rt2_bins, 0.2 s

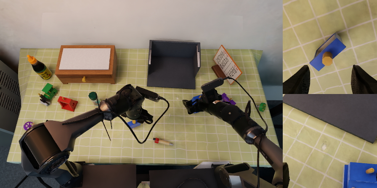R 293 -191 131, 57 30 -76, 42 -91 -4, 89. L 210 57 126, 2 0 -100, -36 -93 -1, 40. Camera -13 19 861, 40 2 -91, 2 -100 -1

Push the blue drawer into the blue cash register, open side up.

0 124 112 116 117 149 123 24 128 128 128 128 128 128 152
